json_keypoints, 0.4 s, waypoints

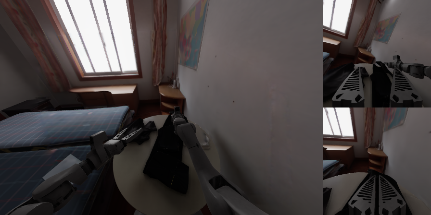R 738 -101 152, 91 -9 -42, -6 -99 8, 9. L 439 204 261, 87 -46 -14, -39 -84 37, 119. Base. Camera 49 25 668, 84 1 -54, 0 -100 -2
{"right": {"points": [629.9, -90.8, 201.8, 739.3, -86.7, 150.6, 737.7, -115.5, 153.0]}, "left": {"points": [334.0, 260.1, 278.1, 412.0, 145.8, 287.2, 465.9, 263.0, 235.3]}, "base": [0.0, 0.0, 0.000]}

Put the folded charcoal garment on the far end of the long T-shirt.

{"right": {"points": [671.1, -12.3, 153.8, 778.7, -1.5, 100.8, 779.3, -21.5, 101.8]}, "left": {"points": [333.9, 260.0, 278.2, 412.1, 145.8, 287.2, 465.8, 263.1, 235.5]}, "base": [-0.2, 0.0, 0.000]}
